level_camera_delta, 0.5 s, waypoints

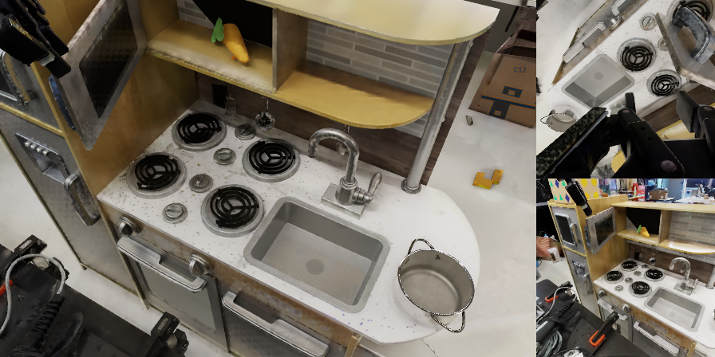R -267 331 487, 34 93 11, -33 1 94, 43. Camera 832, 0 76 65, 100 0 0

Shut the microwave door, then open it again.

R450505535500533509501
